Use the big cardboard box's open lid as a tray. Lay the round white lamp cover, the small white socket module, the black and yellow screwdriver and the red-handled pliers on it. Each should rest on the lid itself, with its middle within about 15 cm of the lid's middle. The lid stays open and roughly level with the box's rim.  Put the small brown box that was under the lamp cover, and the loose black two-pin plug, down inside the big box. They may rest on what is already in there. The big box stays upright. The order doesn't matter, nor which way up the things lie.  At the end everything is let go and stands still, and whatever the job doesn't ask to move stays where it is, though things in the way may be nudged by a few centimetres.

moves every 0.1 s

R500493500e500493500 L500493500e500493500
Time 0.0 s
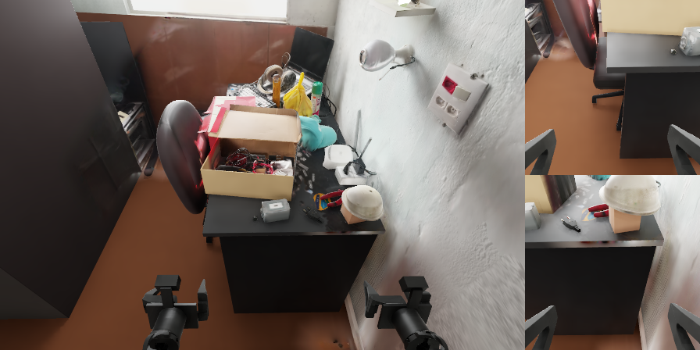C542 R573655324497536593600503502089e570642165 L451653322499537593600500501089e460642164 E500542

R501486499e499485499 L499485500e499486500
R501480498e499479498 L499479500e499480500
R501478499e499478499 L500478500e500478500
R501477499e499477499 L500478499e500478499
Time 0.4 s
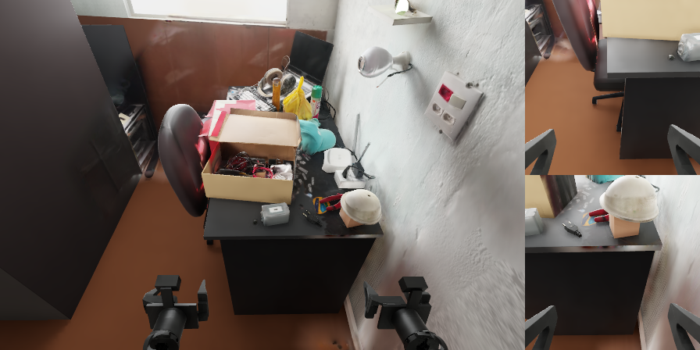C543 R575658324497536593600503502089e572645165 L453656323499537593600500501089e461645164 E500542

R501477499e499477499 L500477499e500478499
R501477499e500477499 L499477499e500478500
R501477499e500477499 L499477500e500478500
R501477499e499477499 L499478500e499478500
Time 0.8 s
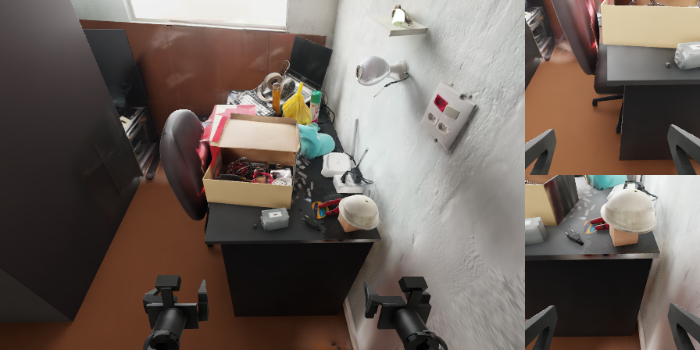C542 R576654324497536593600503502089e572641165 L454652323499537593600500501089e461641165 E500542

R501477499e499477499 L499477500e499478500
R501485498e499484498 L499484500e500485500
R501492499e500491498 L499491500e500492500
R501497499e499496499 L499497500e499497500
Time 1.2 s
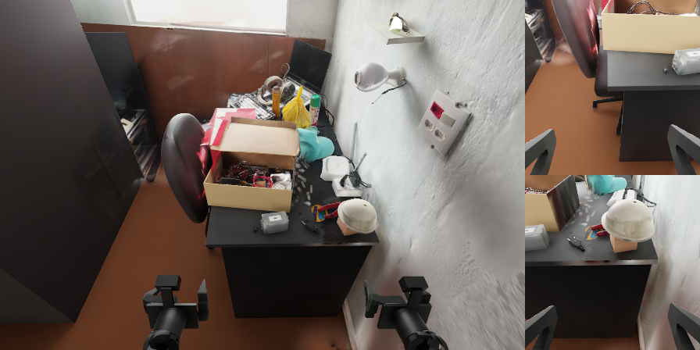C541 R573656330497536593600503502089e570643171 L451654328499537593600500501089e459644170 E500542

R501498499e499498499 L499498500e499498500
Re499498499 Le500499499
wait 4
B504503497
B508506494
B512509491
B515511490
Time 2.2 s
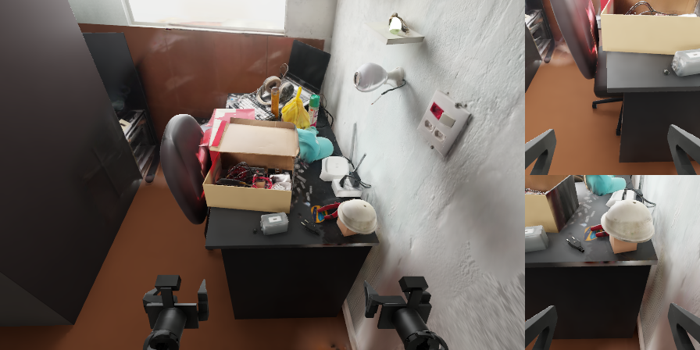C543 R571660322498536593600503501089e567647163 L449658321500537593600500500089e456647163 E500542

B516511489
B517511489
B517511489
B517512489
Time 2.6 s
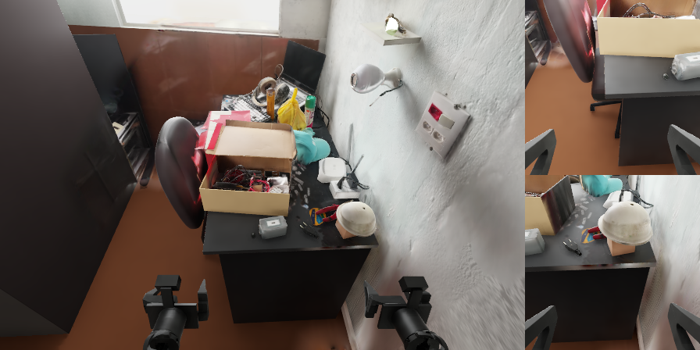C542 R576660323498536593600503501089e571648164 L454659323500537593600500500089e461648165 E500542

B516512489
B516512489
B516511489
B516511489
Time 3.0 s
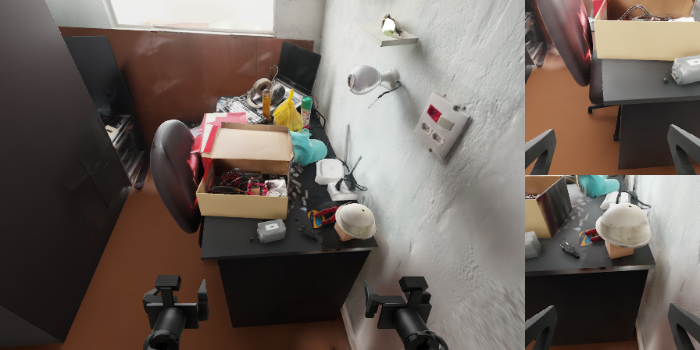C544 R573660326498536593600503501089e568648167 L451659326500537593600500500089e458648167 E500542

B517511489
B517512489
B517512489
B516512489
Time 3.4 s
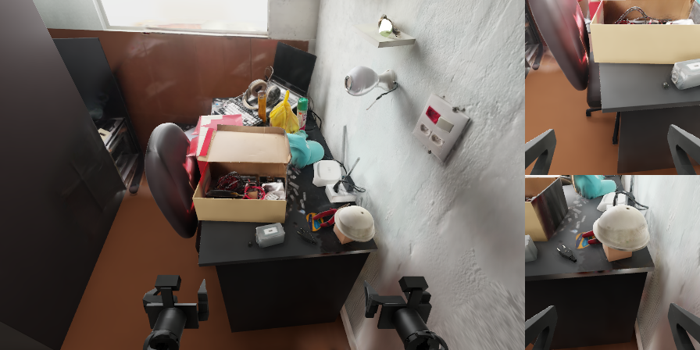C543 R579659329497536593600503502089e575647170 L457657328499537593600500501089e465647170 E500542

B516512489
B516511489
B516511489
B516511489
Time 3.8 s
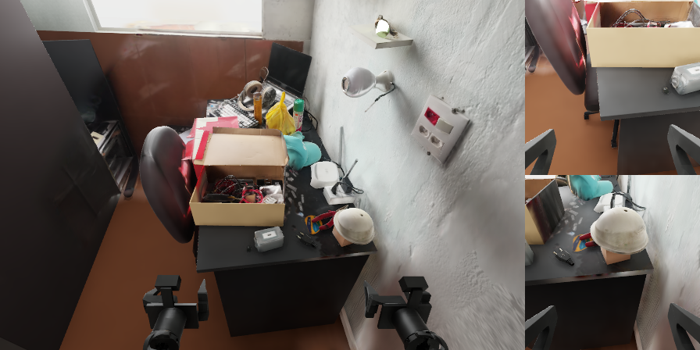C542 R575657325498536593600503501089e570645166 L453656325500537593600500500089e460645166 E500542

B516512489
B516512489
B516512489
B517511489
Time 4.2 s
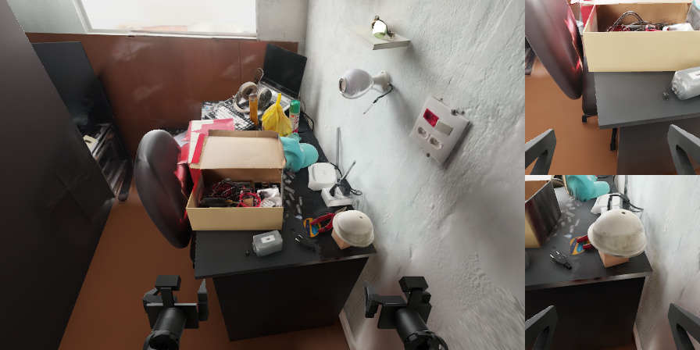C543 R574659325498536593600503501089e570647165 L452658324500537593600500500089e460647165 E500542

B517511489
B517511489
B516512489
B516512489
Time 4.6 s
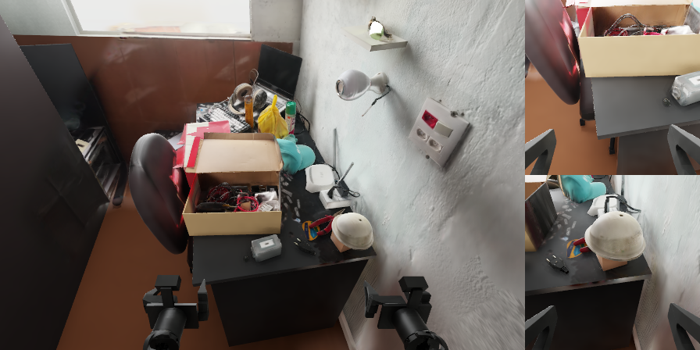C542 R576655327499536593600503500089e570643168 L454654328501537593600500499089e459643169 E500542

B516512490
B516512489
B516512489
B516511489
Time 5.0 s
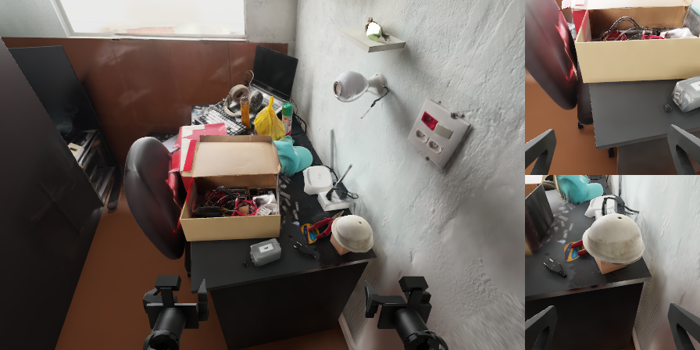C542 R576664326498536593600503501089e571652166 L454662326500537593600500500089e461652167 E500542

B516511489
B516511489
B516512489
B517512489
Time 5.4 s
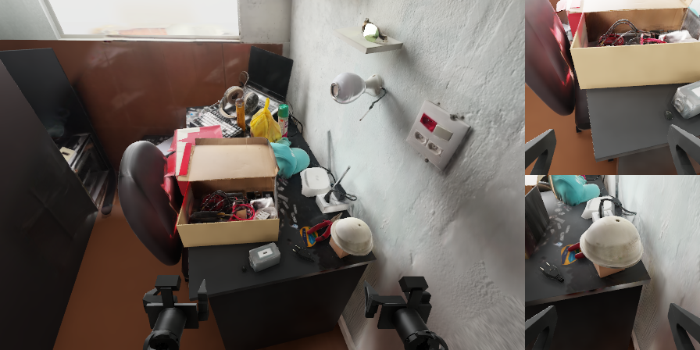C542 R573655324498536593600503501089e567642165 L451653325500537593600500500089e457643166 E500542

B517512489
B517512489
B516512489
B516512489
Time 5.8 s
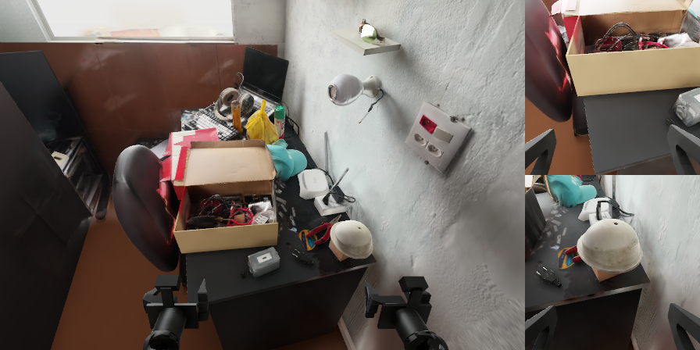C542 R578659324498536593600503501089e573647165 L456658325500537593600500500089e463647166 E500542

B516512489
B516511489
B516511489
B516511489
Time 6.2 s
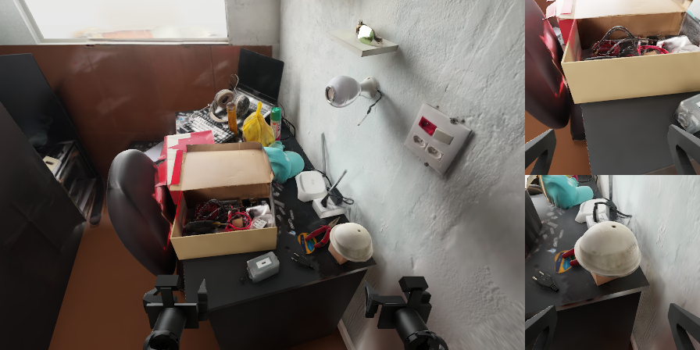C542 R575658323498536593600503501089e570646164 L453656323500537593600500500089e459646164 E500542

B516512489
B516512489
B516512489
B516512489
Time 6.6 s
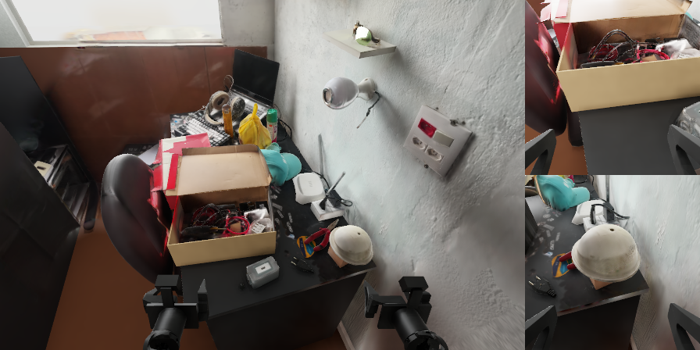C542 R573657326498536593600503501089e567645166 L451656326500537593600500500089e457645167 E500542

B516512489
B516512489
B516512489
B516511489
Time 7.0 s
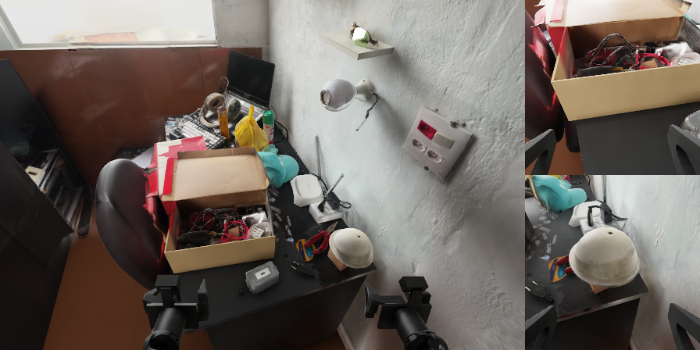C543 R573659324499536593600503500089e566646165 L451657326501537593600500499089e456646167 E500542

B517511489
B517511489
B516512489
B516512489
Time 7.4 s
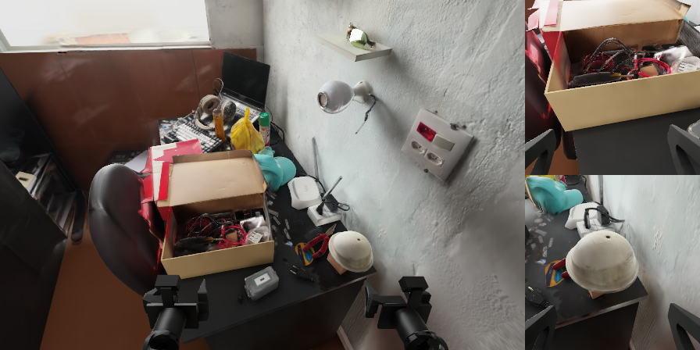C542 R573659327498536593600503501089e569647168 L451658327500537593600500500089e458647168 E500542

B516512490
B516512490
B516512489
B516512489
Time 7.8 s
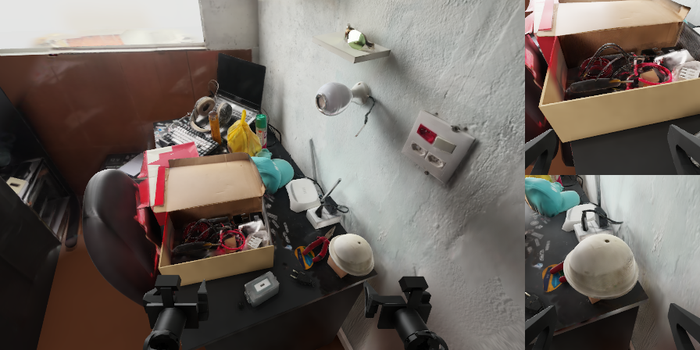C542 R571660325498536593600503501089e567648166 L449659325500537593600500500089e456648166 E500542

B516512489
B516512489
B516512489
B516512489
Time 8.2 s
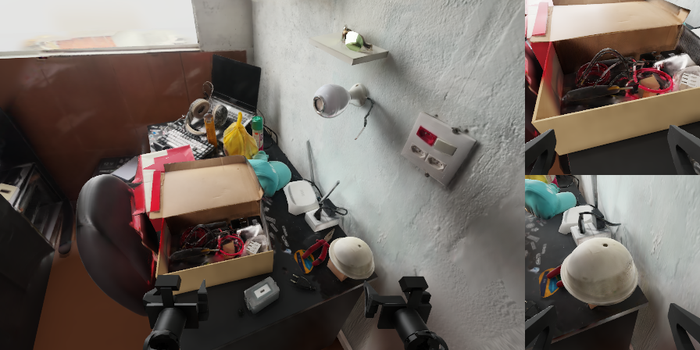C541 R576656326498536593600503502089e572644167 L454654325499537593600500501089e461644167 E500542

B516511489
B516511489
B516511489
B516512489
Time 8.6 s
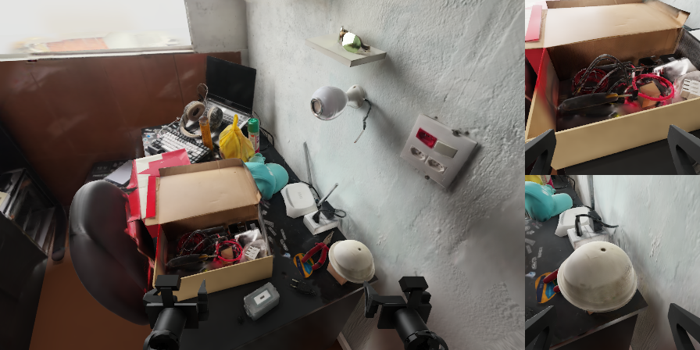C542 R576655326498536593600503501089e570643167 L454653327500537593600500500089e460643168 E500542

B516512489
B516512489
B516512489
B516512489
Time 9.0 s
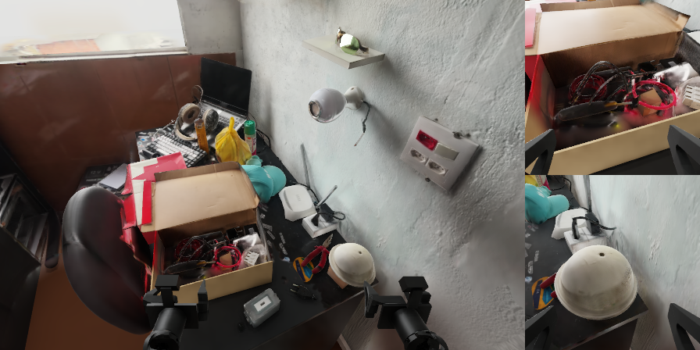C542 R574664325498536593600503501089e570651165 L452662325500537593600500500089e459651166 E500542

B516512489
B516512489
B516512489
B516512489
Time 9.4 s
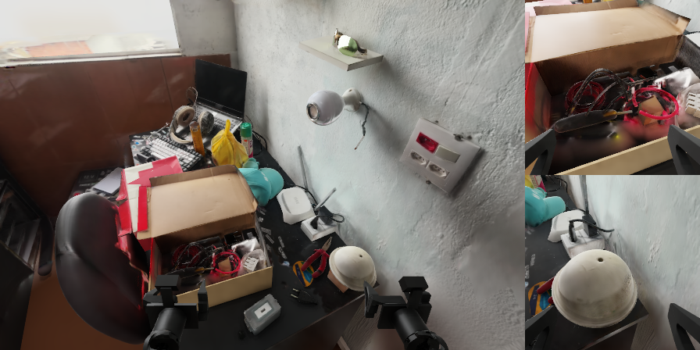C541 R574656329499536593600503501089e568643170 L452654330500537593600500500089e458643171 E500542

B516512489
B516512489
B516512489
B516512489
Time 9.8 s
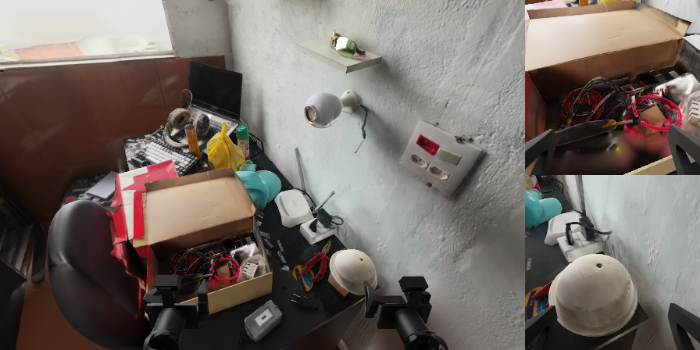C542 R574660326498536593600503501089e569647166 L453658326500537593600500500089e459647167 E500542

B516512489
B512509493
B508506496
B504503498
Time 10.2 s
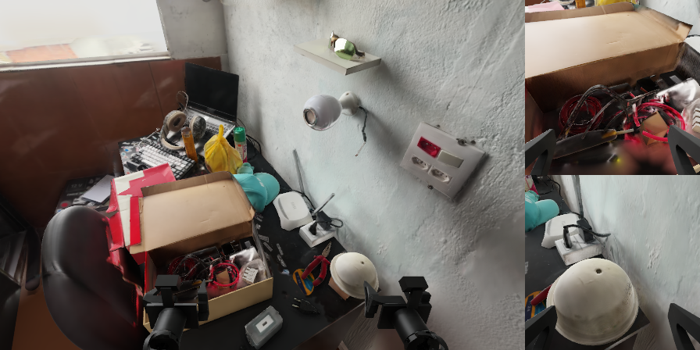C543 R572659319498536593600503502089e567647159 L450657318499537593600500500089e457647159 E501543

hold
hold
hold
E551586
E551586
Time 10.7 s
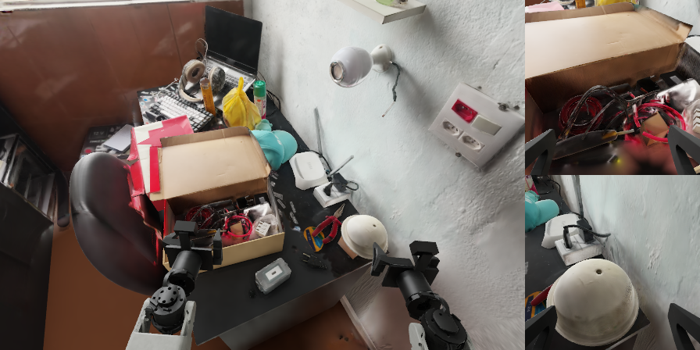C551 R582657318506536593600503492089e563644160 L461655328508537592600500491089e454644170 E506552

E525541
hold
hold
hold
L505501501499504501500
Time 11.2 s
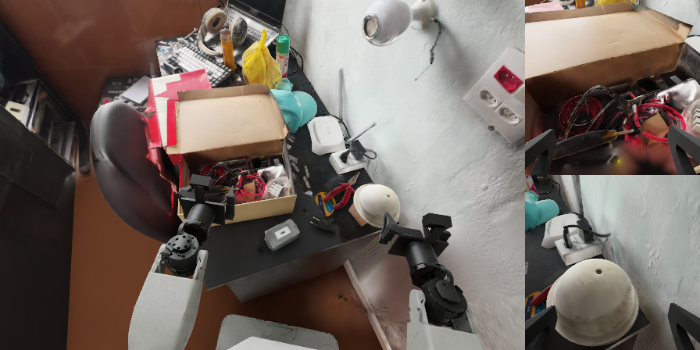C559 R591653314514536592599503484089e559641158 L471652334516537591599500483089e449641177 E510559

L510502503498509503500
L514502506498514505500
L514501509498517506500
L515500509498518506500
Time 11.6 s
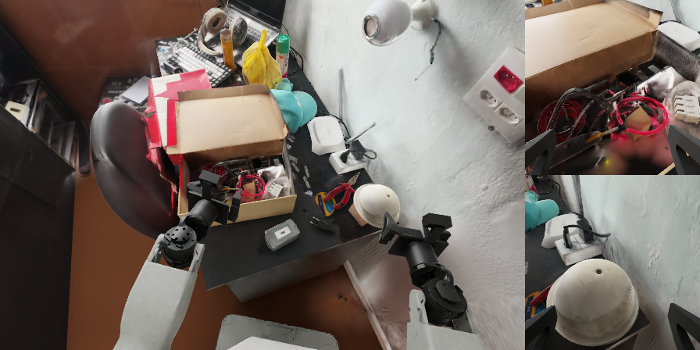C559 R591653314514536592599503484089e559641158 L477654336531542585593504463089e438642184 E510559

L514499509498518506500
L515499509498519506500
L514500509497519506500
L513499510498518506492
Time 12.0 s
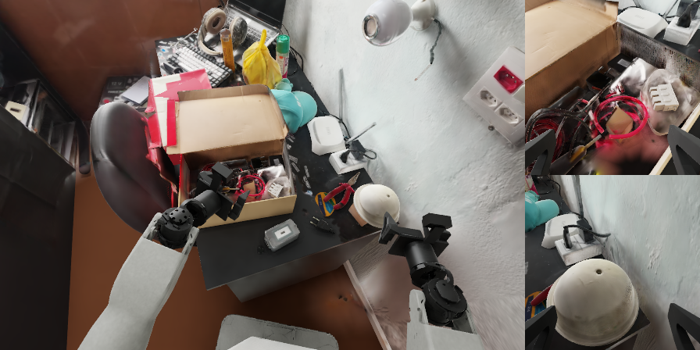C559 R591653314514536592599503484089e559641158 L484655338550549572579509440087e422641197 E510559

L513498510498518506492
L513499509498518506493
L511498510498518506500
L511498511498518506494
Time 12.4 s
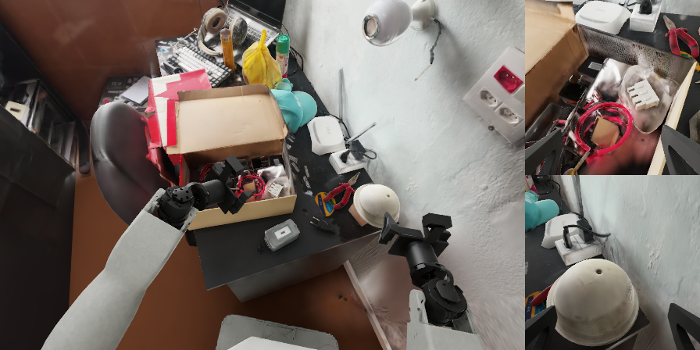C559 R591653314514536592599503484089e559641158 L490656340563556554560510420077e410639213 E510559

L511498511498517506500
L510498511498517506495
L510499511498518506500
L510499511499518506495
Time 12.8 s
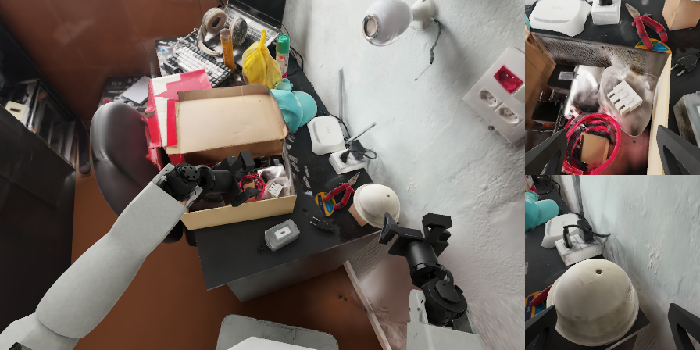C559 R591653314514536592599503484089e559641158 L497658341570563533536509407071e402634231 E510559

L509498513499517506500
L510498512499517506495
L510499511499518505500
L510499511499518505500
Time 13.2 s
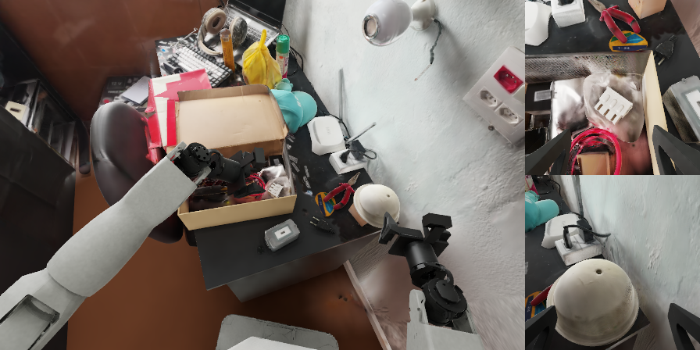C559 R591653314514536592599503484089e559641158 L502660342571569511510506401065e400629248 E510559

L509499512499517505500
L509499511498518505500
L510500511498518505500
L510501511499517505500
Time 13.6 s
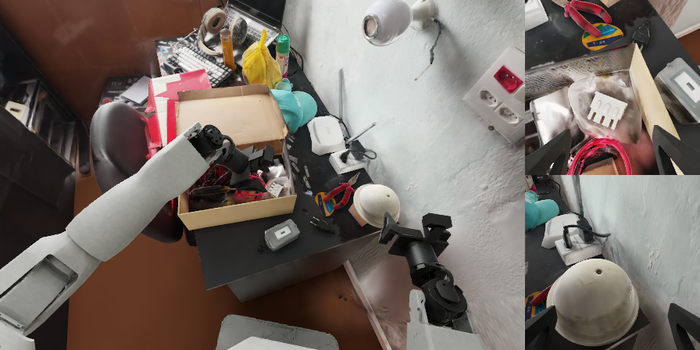C559 R591653314514536592599503484089e559641158 L505663344566575489483501401065e404626262 E510559

L511501510499516504500
L509498507499510502500
L507499506499509502500
L505503502499510503500
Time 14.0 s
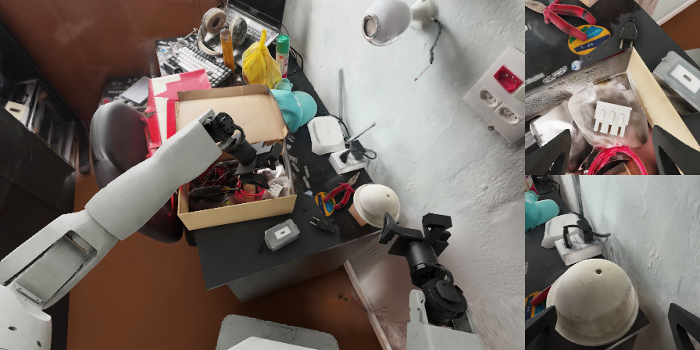C559 R591653314514536592599503484089e559641158 L508664345559577477466497406065e409624272 E510559

L506505502499510503500
L506500503499507501500
L505499503499508501500
L503503501499509502500e506490517
